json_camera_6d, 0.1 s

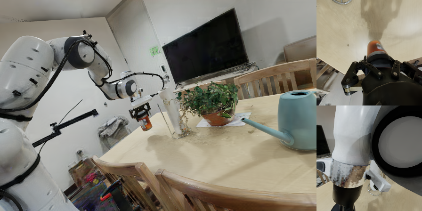R -106 91 1116, 26 85 46, -84 44 -33, 76. Camera 429, -39 -89 -22
{"arm": {"position": [-0.106, 0.091, 1.116], "rotation": [0.477, 0.302, -0.825, -0.839, 0.435, -0.326], "gripper": 0.076}}

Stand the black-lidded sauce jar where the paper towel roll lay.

{"arm": {"position": [-0.092, 0.107, 1.167], "rotation": [0.559, 0.244, -0.792, -0.787, 0.457, -0.415], "gripper": 0.036}}
